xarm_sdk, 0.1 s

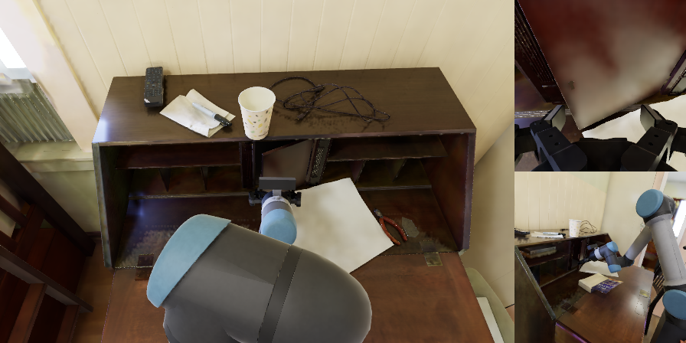R 679 -66 58, 77 -3 -64, -4 -100 0, 85. Camera 149 -4 877, 59 -1 -80, -2 -100 0
arm.set_servo_cartesian([678.7, -66.4, 58.0, -179.8, -50.0, -2.3])
arm.set_gripper_position(849)

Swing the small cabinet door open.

arm.set_servo_cartesian([693.5, -66.1, 57.9, -179.8, -49.9, -2.4])
